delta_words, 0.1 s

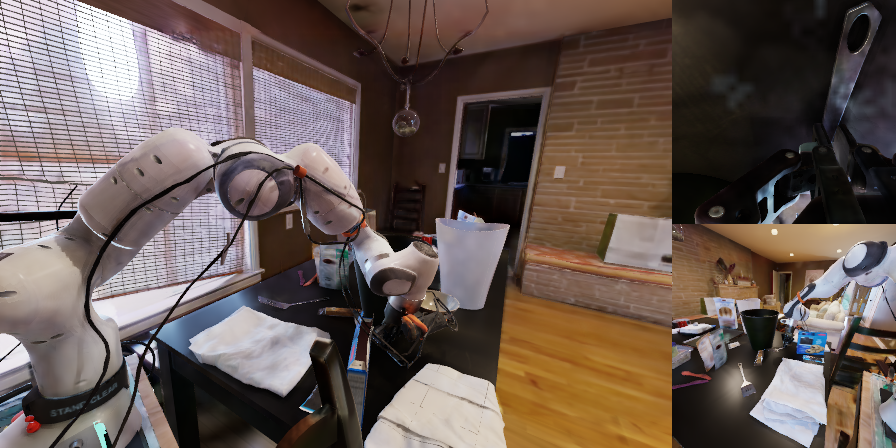R 156 522 738, -18 95 26, -84 -1 -54, 12. Camera 537, 0 21 98, 100 -2 0

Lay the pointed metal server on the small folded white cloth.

R right 2 up 5 near 2 tipaway 0 close 12
